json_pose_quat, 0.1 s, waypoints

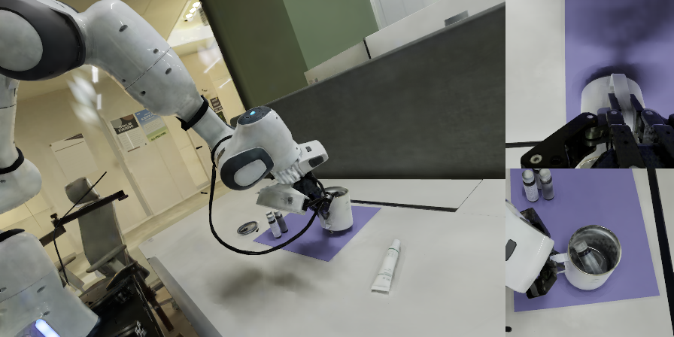R 624 -150 84, 38 19 -91, -12 98 15, 15. Camera 180 -693 407, 48 86 -19, 77 -51 -39
{"arm": {"position": [0.624, -0.150, 0.084], "rotation": [0.198, -0.045, 0.975, 0.087], "gripper": 0.015}}

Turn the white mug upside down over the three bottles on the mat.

{"arm": {"position": [0.617, -0.138, 0.110], "rotation": [0.144, 0.025, 0.983, 0.112], "gripper": 0.000}}
